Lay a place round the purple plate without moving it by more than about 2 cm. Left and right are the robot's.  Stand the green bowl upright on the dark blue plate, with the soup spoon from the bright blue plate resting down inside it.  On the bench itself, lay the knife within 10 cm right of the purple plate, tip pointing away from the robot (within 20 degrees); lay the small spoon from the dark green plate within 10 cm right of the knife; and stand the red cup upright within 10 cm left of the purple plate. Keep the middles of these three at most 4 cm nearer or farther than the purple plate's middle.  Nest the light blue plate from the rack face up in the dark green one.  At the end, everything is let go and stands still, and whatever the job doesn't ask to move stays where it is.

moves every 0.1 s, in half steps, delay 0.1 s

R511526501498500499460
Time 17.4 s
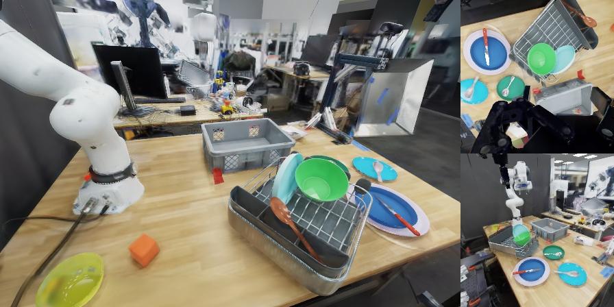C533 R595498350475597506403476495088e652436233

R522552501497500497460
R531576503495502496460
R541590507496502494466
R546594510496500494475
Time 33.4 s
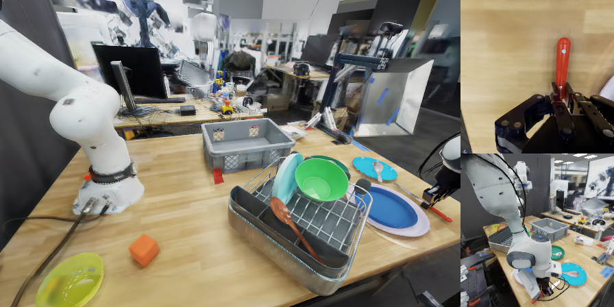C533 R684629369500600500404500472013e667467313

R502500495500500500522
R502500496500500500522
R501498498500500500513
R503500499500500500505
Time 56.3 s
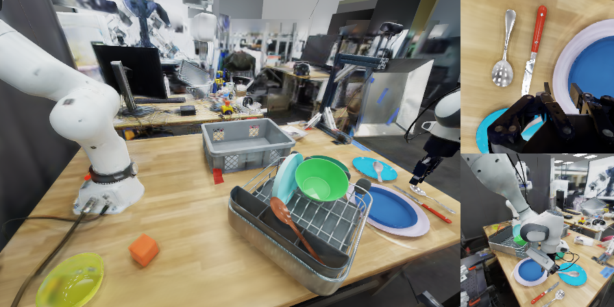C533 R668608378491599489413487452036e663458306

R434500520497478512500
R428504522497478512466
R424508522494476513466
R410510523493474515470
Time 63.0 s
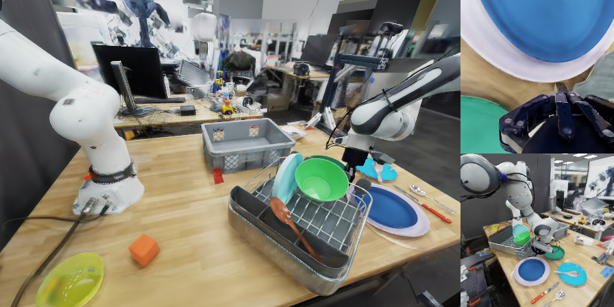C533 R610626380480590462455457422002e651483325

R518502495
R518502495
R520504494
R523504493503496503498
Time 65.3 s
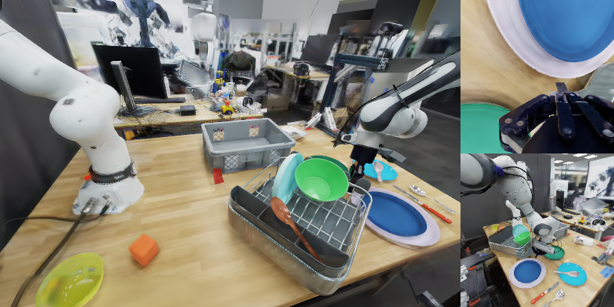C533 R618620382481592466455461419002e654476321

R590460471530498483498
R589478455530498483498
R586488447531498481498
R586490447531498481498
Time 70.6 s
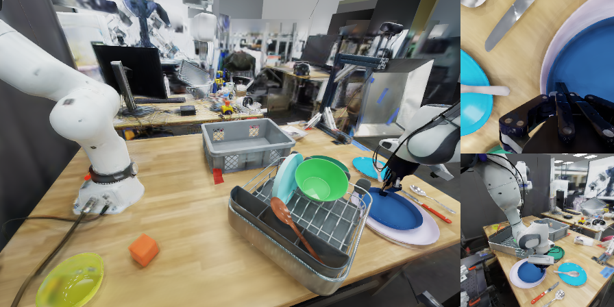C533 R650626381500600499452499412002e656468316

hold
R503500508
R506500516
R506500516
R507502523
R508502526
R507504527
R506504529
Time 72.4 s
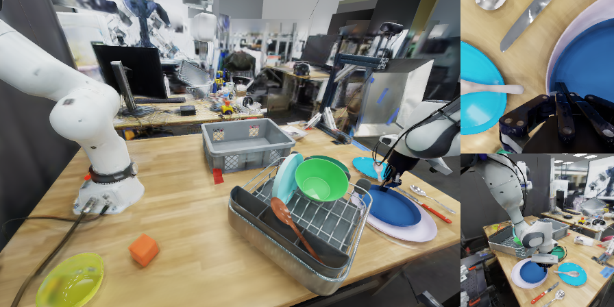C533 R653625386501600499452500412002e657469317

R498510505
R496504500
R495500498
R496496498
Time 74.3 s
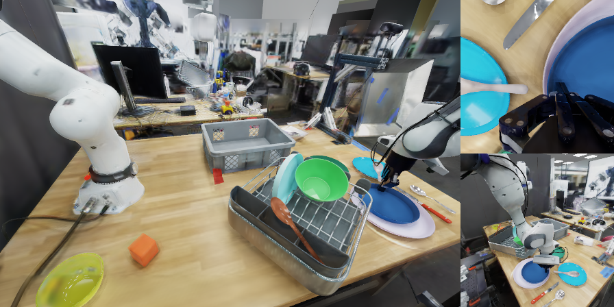C533 R652626387500600499452499412002e658471317

hold
hold
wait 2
R486500478
R474500455
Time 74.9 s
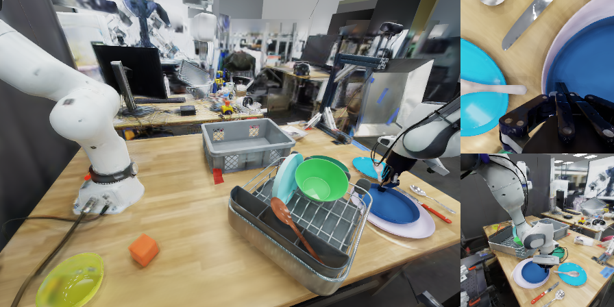C533 R652626386500600499452499412002e657470317

R461500432
R453498419
R458496424
R460494423505504498498
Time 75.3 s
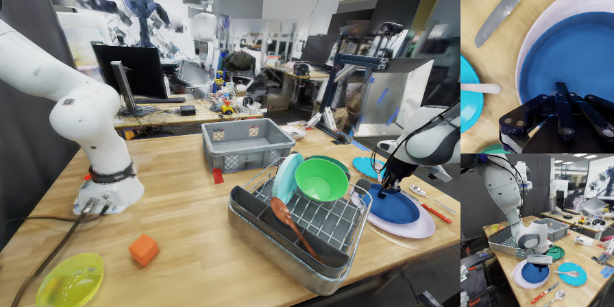C533 R645627376499600497454497411002e654467315

R463492422505504498498
R468492430505504498498
R468492435505502498498
R471492443505502498498
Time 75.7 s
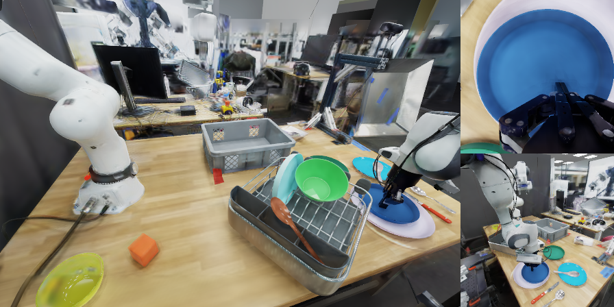C533 R639627364499600497453497412002e650464313

R481494460505502498498
R485494471505502498498
R487494481505504498498
R488496483505504498498
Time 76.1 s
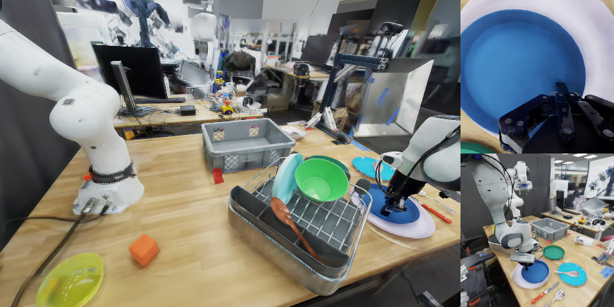C533 R636627357500600497453498412002e647462311

R484496482505502498498
R487498490
R489498491
R490498493
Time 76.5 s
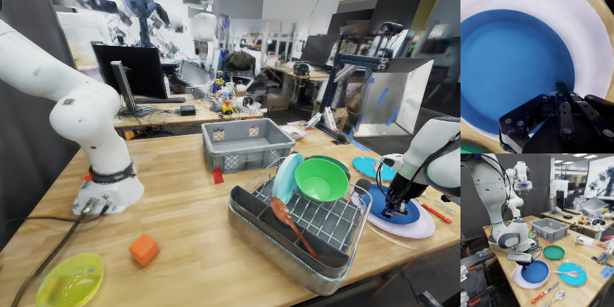C533 R634627354500600498453498412002e644461310

R490498493
R488498492
R486498492
R487498490
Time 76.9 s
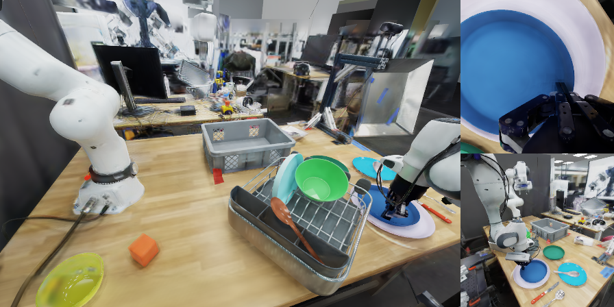C533 R632627352501600498453498412002e643461310

R489498495
R494498499
R498498505
R499498506
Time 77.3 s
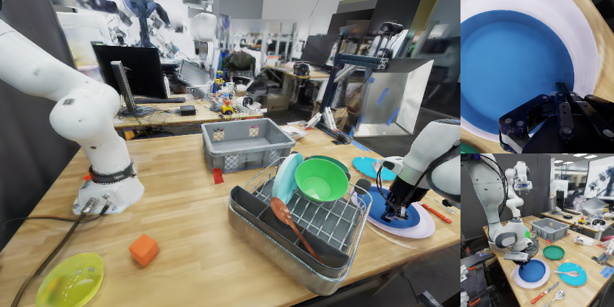C533 R631626350501600498454498411002e642460309

R499498506
R499500506
R498500504
hold
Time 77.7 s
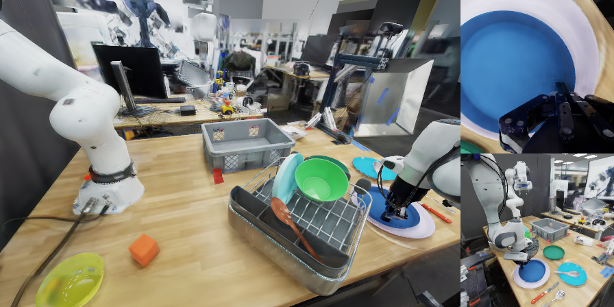C533 R631626351501600499452500412002e641460309

hold
hold
hold
R507476508
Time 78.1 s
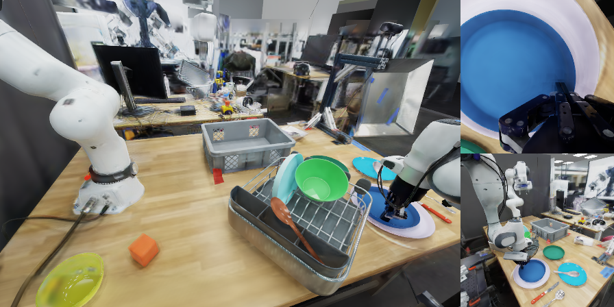C533 R631626351501600500452500412002e641460309

R513450515
R513406525499504502534
R510370531498508504534
R497346536498512505531
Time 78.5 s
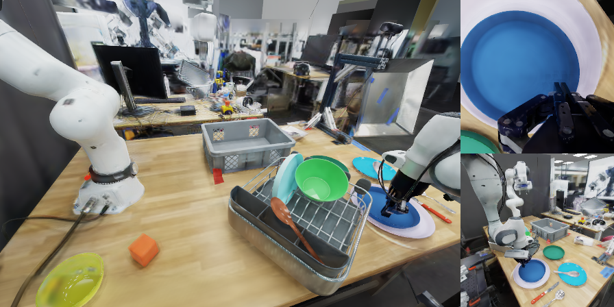C533 R632618356500600501451501413014e644455303

R486334535499516508522
R463338534498518510514
R446346532498518510505
R416370534497520512500
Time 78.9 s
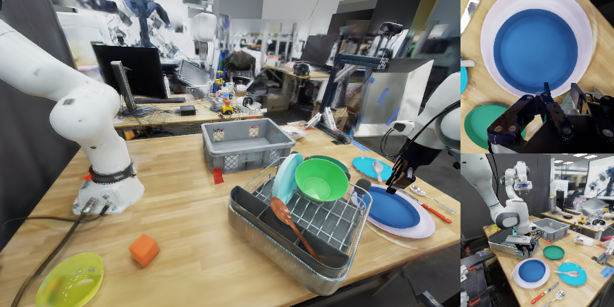C533 R628595363497600503442501419036e647444289

R394390540497520512500
R387426536495520511500
R386456534495518511500
R390476529495516511500
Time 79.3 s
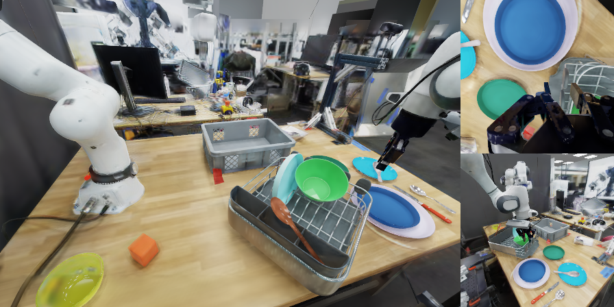C533 R614581368494600505435500424036e644440280

R415490523494512508500
R418496522492512507500
R421500523492510507500
R423500524492510507500
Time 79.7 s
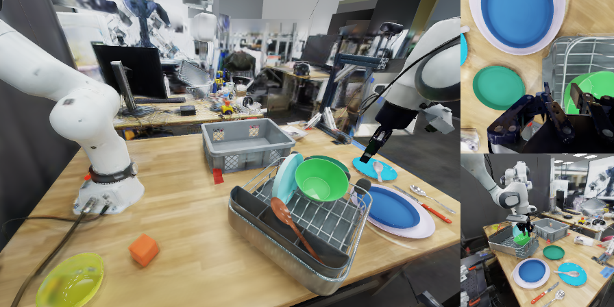C533 R604578371492600506430499428036e642441281

R427502524492508507500
R435502521492506507500
R453506516493504506500
R460506515493504506500
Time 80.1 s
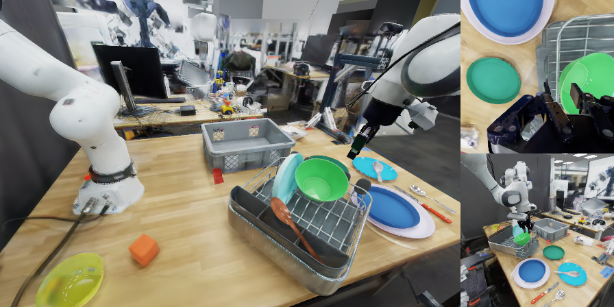C533 R596577373490599506428497431036e641442283

R464506512494504504500
R464504512494502504500
R462504511494502504500
R463504509494502504500
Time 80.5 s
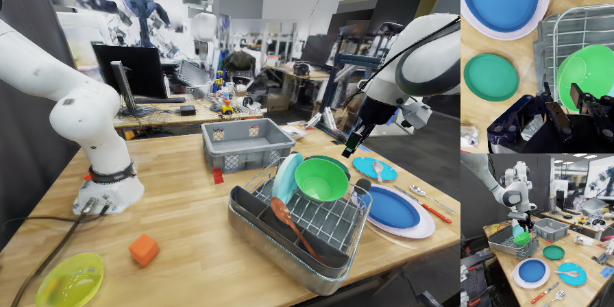C533 R593576374489599507426497432036e640442284

R465504510494502504500
R467506509492502503500
R474506508492500503500
R479508508493500501500
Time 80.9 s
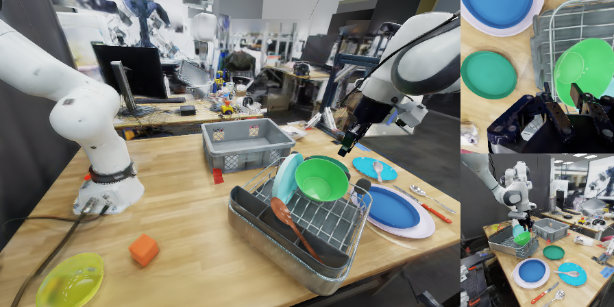C533 R590576375489599507425496434036e639443285

R481508507495500502500
R482508505495498502500
R485508504495498502500
R485506504495498502500
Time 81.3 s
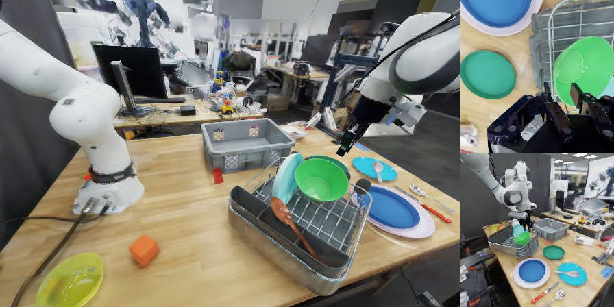C533 R590576375489599506425496434036e639443286

R487506505495498502500
R491504505
R496504505
hold
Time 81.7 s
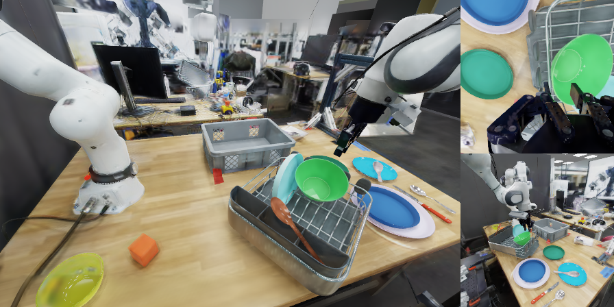C533 R588577376488599504426494433036e639444287

hold
R503498497
R502496496
R502496496
